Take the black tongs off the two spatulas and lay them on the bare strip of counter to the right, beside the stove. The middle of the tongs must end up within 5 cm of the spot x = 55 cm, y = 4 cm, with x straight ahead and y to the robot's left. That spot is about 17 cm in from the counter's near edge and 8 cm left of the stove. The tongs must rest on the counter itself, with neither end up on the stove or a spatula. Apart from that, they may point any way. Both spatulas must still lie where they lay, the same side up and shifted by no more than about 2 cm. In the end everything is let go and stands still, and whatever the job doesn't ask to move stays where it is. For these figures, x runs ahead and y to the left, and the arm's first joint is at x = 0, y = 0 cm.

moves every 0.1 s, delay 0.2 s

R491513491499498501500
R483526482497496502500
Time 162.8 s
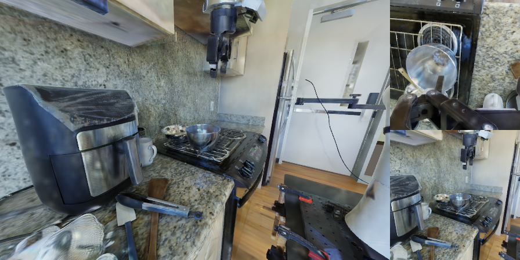C515 R519488366502596529451526417089e626418295

R473540471496493503500
R466549464495492504500
R463553461494492505500
R462554460494493505500
R463553461493493506500
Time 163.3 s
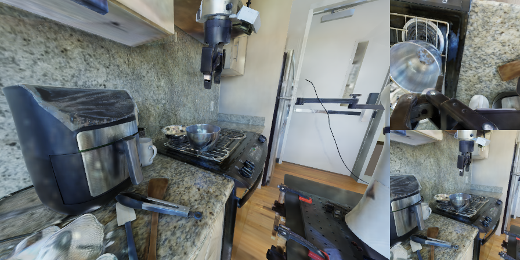C515 R510501357498597525458522412089e622418297

R463553461493493506500
R463553461493493506500
R462553461494493505500
R462553461493493505500
R461553460493493505500
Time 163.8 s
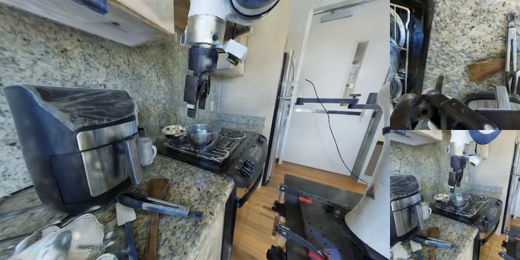C515 R497521343490598518467514406089e613417302

R461554462493493505500
R462556464493493505500
R465557469493493505500
R467558474493493505500
R473553484494495504500
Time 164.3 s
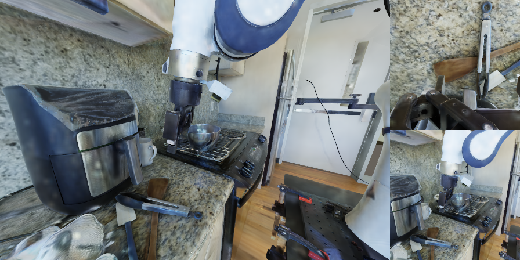C515 R485541329484598510477506403089e598419308

R477548491496496503500
R482530497498497502500
R486515500499498502500
R489503503
R491497504
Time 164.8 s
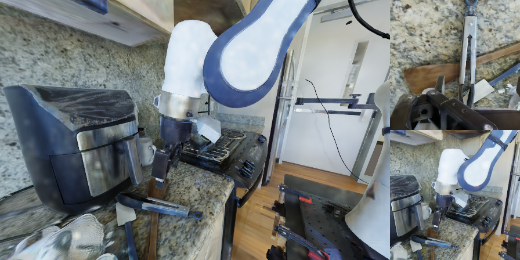C515 R480558324481598503481499402089e584423314

R493496504
R494496504
R495498504
R497499503
R499500503
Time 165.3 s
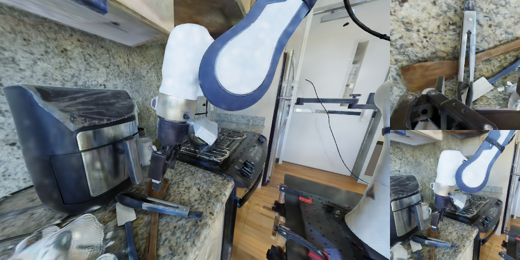C515 R478557324480598503482499402089e583424314

hold
hold
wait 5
R497515501
R495529501
R495530501
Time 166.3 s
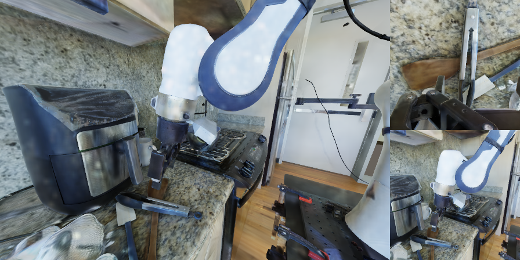C515 R477558325479598504482500402089e581425315

R493537500
R491536499
R491535498500503500500
R491529497500503500500
R492524497500503500500
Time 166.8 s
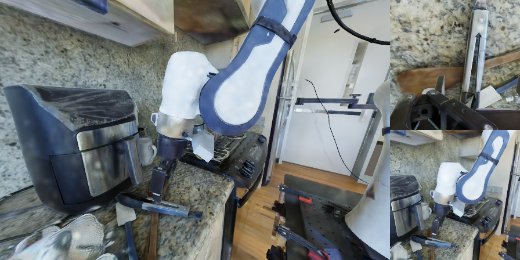C515 R476570327480598504484500401089e574429318

R493519498
R494515499
R494513499
R495511498
R495510498
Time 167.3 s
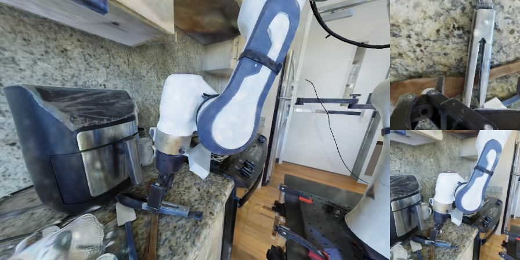C515 R475578327480598504483500401089e567434320

R496509498
R496509498
R497507498
R497504498
R498501498
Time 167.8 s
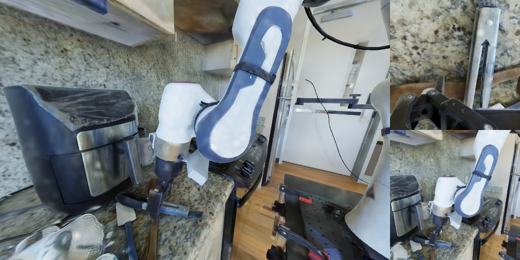C515 R474582327480598504483500401089e565436320

R498499498
R498499498
R498499498
R499499498
hold
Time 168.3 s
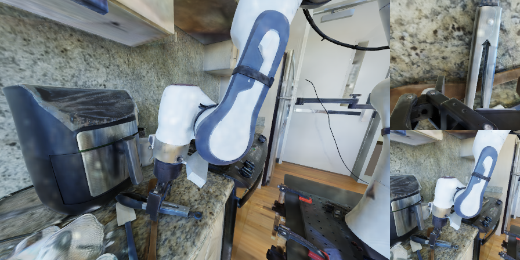C515 R474582326480598504482500402089e564437320

hold
hold
hold
hold
hold
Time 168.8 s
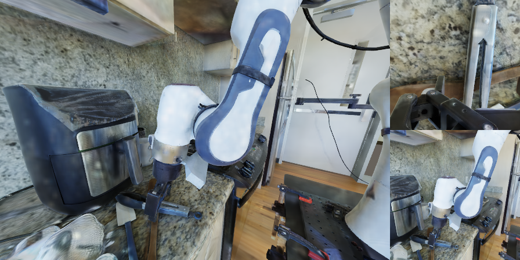C515 R473582326480598504481500402089e564437320

hold
R500500500500500500460
R500500500500500500460
R500500500500500500460
R500500500500500500460
R500500500500500500460
R500500500500500500460
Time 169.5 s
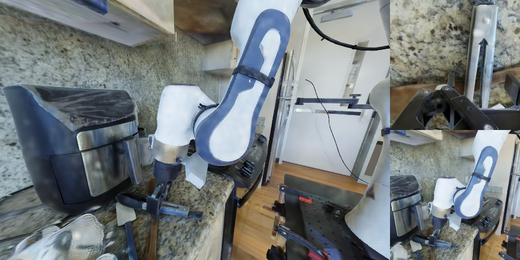C515 R473582326480598504481500402055e564437320

R500500500500500500460
R500500500500500500464
R501500500500500500474
R501500500500500500477
R501500500500500500477
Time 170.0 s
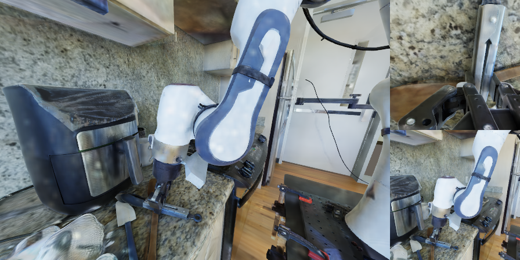C515 R473582326480598504481500402023e564436320

R501500500500500500477
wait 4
R503493498
R505486496
R518482493
R532480490
R541478487
R543478487
R539478488
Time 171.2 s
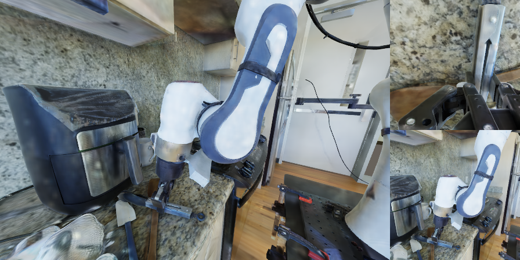C515 R478580325480598504481501402023e567434319

R528481492
R528475492
R531469492
R526472494
R520478497
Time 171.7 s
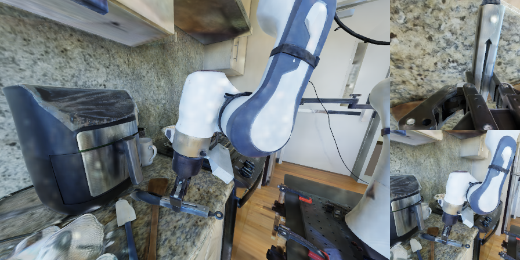C515 R488576322480598505481501402023e575428316

R513485499
R509491500
R506494500
R505494500
R504494500
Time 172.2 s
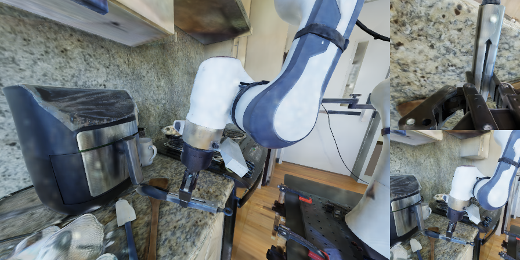C515 R493571321479598505481501402023e582425314

R503495501
R502497501
hold
hold
hold
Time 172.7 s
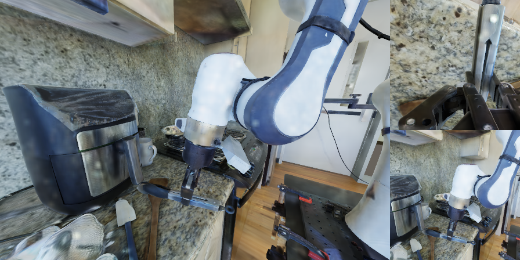C515 R494569321479598504481500402023e584424314

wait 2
R505501514499501500490
R510502528499502500490
R512502532500503500490
R513501538500504500490
R512500539500505500490
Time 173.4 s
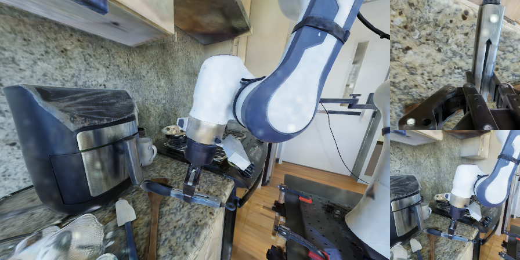C515 R496570327480598504479500402023e584424315

R512500543500505501490
R508501545500506501490
R505502547501506500490
R502503547501506500490
R496506549500506500490
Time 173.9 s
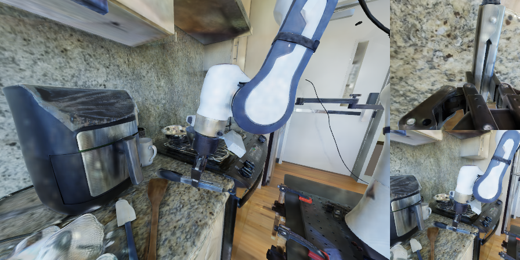C515 R500571341481598505473500404023e586424319

R492509550500506500490
R490513549499506500490
R489513535499504500490
R489518528499503499490
R490521522
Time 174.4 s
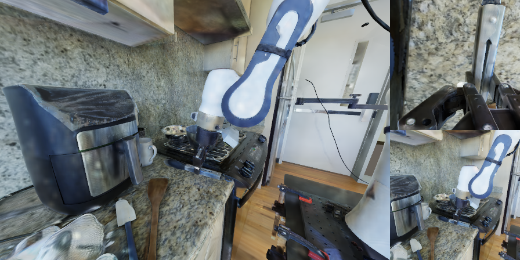C515 R502571359481598507465500406023e585425324

R490523521500502499490
R491522520
R492519518
R492518514
R492517510
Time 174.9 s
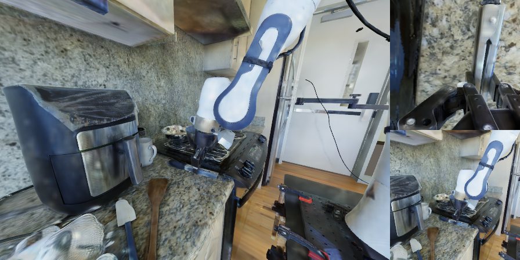C515 R501576365483598506462499407023e581428329

R492517509
R492517508
R492517508
R492516508
R491513508
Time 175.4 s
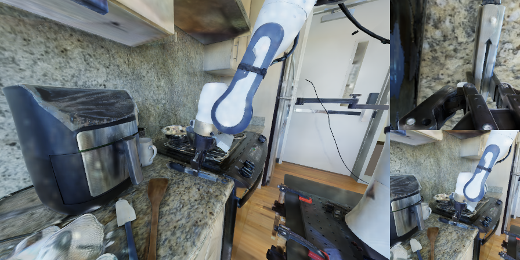C515 R501579365484599505461499408023e579430331

R491511508502499502490
R491509507503499502490
R492508507503499502490
R493507507502499501490
R493507506
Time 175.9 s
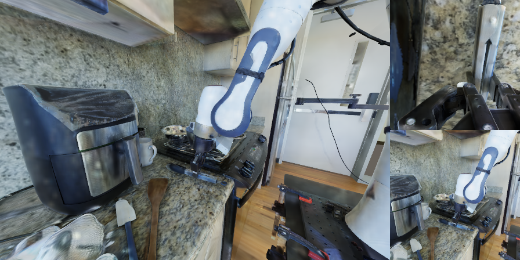C515 R501581366483598505461498408023e577431332

R494507505
R495505504
R497503501
hold
hold
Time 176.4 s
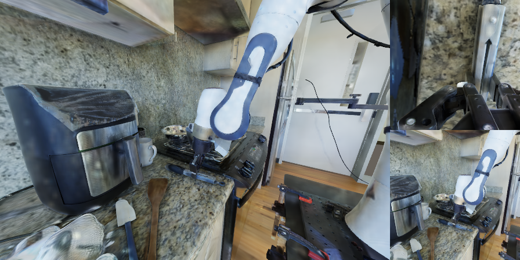C515 R499583368483598507463500407023e575433333

hold
hold
hold
hold
hold
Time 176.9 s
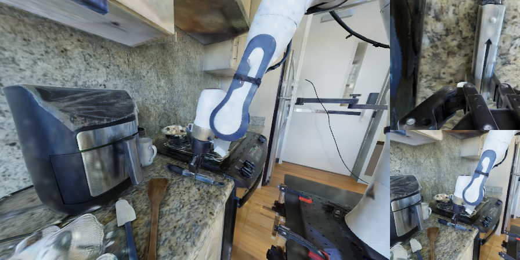C515 R499583367482598507462500407023e575433333

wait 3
R502499500500500500540
R502499500500500500540
R502498500500500500540
R502498500500500500540
R503495499500500500540
R503491499500500500538
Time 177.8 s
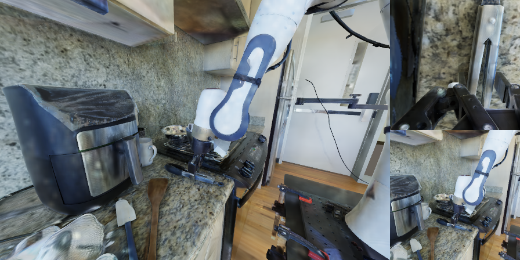C515 R499583367482598507462500407051e575433333

R506478498500500500528
R508466497500500500519
R512449495500500499509
R516437492
R517434491
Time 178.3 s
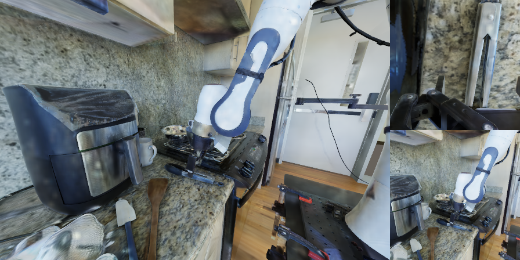C515 R499576368482598508462501407089e580429329

R518435489
R515456490
R512475491
R508492493
R505501494497499500500
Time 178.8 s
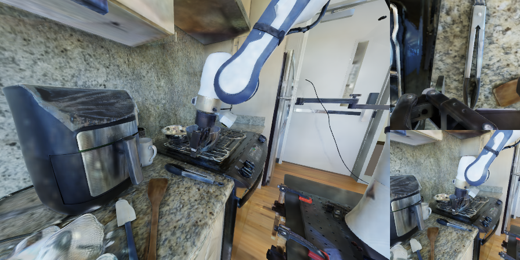C515 R503556367482598510461502408089e593421320

R502503495497499500500
R500502496497499500500
R499501497
R499500498
hold
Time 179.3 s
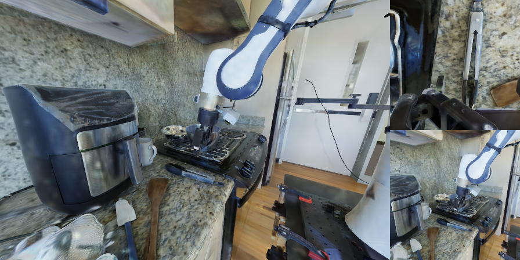C515 R504556366483598508462500408089e595420318

hold
hold
hold
R498499501
hold
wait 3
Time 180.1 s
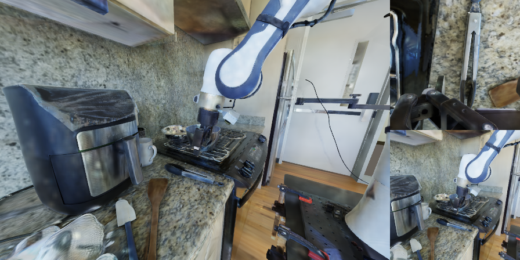C515 R504556365483598507462500408089e595420318

hold
hold
hold
hold
hold
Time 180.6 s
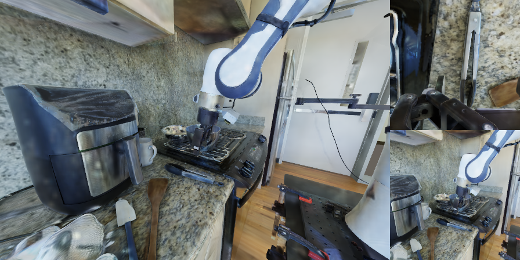C515 R504555365483598507462500408089e595420318

hold
hold
hold
hold
hold
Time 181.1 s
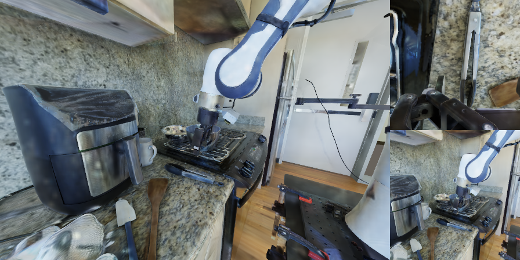C515 R504555365483598507462500408089e595420318

hold
hold
hold
hold
hold
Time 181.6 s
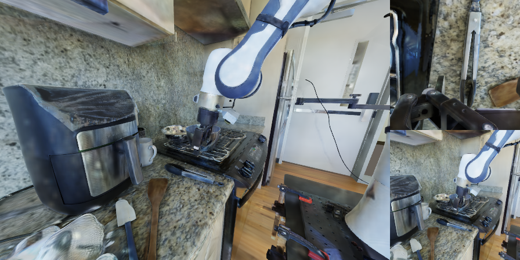C515 R504555365483598507462500408089e595420318

done
